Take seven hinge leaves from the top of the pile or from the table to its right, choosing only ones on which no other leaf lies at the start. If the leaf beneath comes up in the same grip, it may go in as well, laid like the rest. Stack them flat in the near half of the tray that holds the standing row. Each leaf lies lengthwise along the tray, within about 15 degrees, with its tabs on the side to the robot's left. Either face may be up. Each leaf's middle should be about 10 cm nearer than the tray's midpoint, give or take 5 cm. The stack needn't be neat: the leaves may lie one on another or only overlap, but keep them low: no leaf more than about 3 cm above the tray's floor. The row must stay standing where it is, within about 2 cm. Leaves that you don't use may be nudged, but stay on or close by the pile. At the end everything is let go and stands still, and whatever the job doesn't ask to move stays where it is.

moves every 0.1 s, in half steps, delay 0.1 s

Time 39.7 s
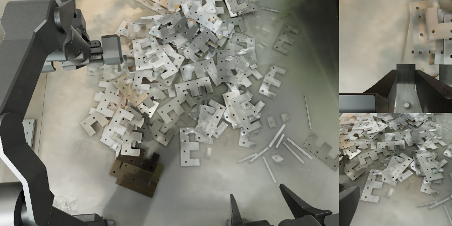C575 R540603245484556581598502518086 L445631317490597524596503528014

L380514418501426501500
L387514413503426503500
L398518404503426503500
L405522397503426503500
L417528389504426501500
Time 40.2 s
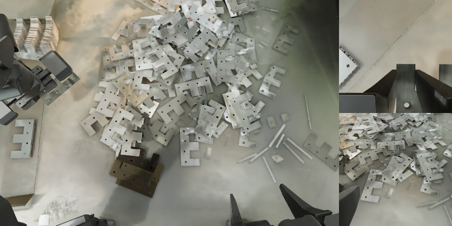C575 R540603245484556581598502518086 L418635295475596514560504580014

L423530386504424504500
L440534391505430507500
L453536397503438506500
L471538416504452504500
L480538433503462503500
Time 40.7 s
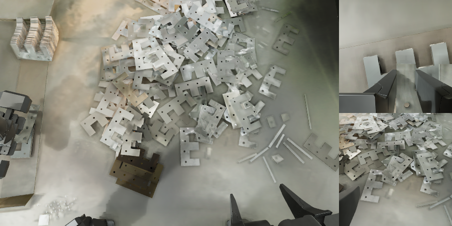C575 R540603245484556581598502518086 L404644269467594500507503600014

L493532461500478503500
L496526480501488501500
L498512493501496501516
L500506497500498500516
L499500501500500500510
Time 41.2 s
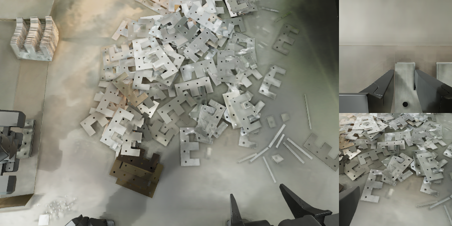C575 R540603245484556581598502518086 L403649263466594497496502600032

hold
hold
hold
L500484508500504500500
L499468518500508500500
L507450555497526500500
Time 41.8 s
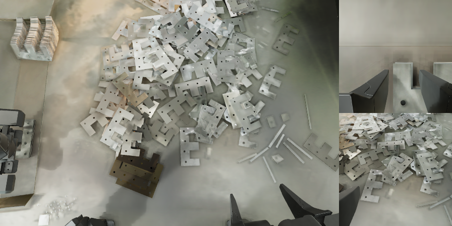C575 R540603245484556581598502518086 L402646265466594498498502600028

L515440587497542500500
L531442615497556500532
L544450624496562499532
L561460626494566500518
L569466623496566502500
